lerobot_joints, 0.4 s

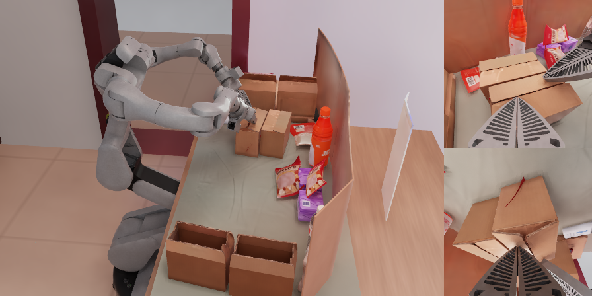R joints 16 -20 -100 -106 -78 29 29, 483 260 168, 35 65 -67, -88 47 -1, 0. L joints 112 55 -51 -129 -50 58 -32, 456 367 172, 64 -35 -68, -47 -88 0, 0. Camera 510 -1555 1256, -8 82 -56, 100 10 0
{"right_j1.pos": 16.3, "right_j2.pos": -19.7, "right_j3.pos": -99.7, "right_j4.pos": -106.4, "right_j5.pos": -77.8, "right_j6.pos": 28.7, "right_j7.pos": 28.8, "right_grip.pos": 0, "left_j1.pos": 112.0, "left_j2.pos": 55.3, "left_j3.pos": -51.3, "left_j4.pos": -129.4, "left_j5.pos": -49.7, "left_j6.pos": 58.3, "left_j7.pos": -32.0, "left_grip.pos": 0}

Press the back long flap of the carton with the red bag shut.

{"right_j1.pos": 16.8, "right_j2.pos": -19.9, "right_j3.pos": -99.3, "right_j4.pos": -106.8, "right_j5.pos": -76.7, "right_j6.pos": 29.1, "right_j7.pos": 29.0, "right_grip.pos": 0, "left_j1.pos": 111.8, "left_j2.pos": 55.8, "left_j3.pos": -52.2, "left_j4.pos": -129.6, "left_j5.pos": -50.5, "left_j6.pos": 59.4, "left_j7.pos": -31.7, "left_grip.pos": 0}
